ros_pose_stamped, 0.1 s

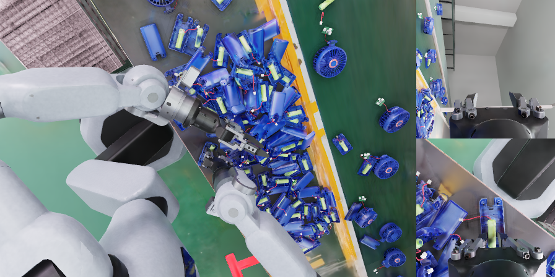R 239 12 6, -8 -7 -99, -63 78 0, 21. L 369 101 253, 56 -79 23, -7 24 97, 60. Camera 320 470 753, -8 -48 -87, 89 -43 16
right_pose: {position: {x: 0.2386, y: 0.0119, z: 0.0064}, orientation: {x: 0.332, y: -0.942, z: 0.019, w: 0.050}}
right_gripper: {position: 0.0207}
left_pose: {position: {x: 0.3691, y: 0.1011, z: 0.2526}, orientation: {x: 0.581, y: 0.212, z: 0.206, w: 0.758}}
left_gripper: {position: 0.0597}

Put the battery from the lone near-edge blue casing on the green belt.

right_pose: {position: {x: 0.2386, y: 0.0121, z: 0.0062}, orientation: {x: 0.331, y: -0.942, z: 0.018, w: 0.050}}
left_pose: {position: {x: 0.3690, y: 0.1010, z: 0.2526}, orientation: {x: 0.581, y: 0.212, z: 0.206, w: 0.758}}
left_gripper: {position: 0.0605}
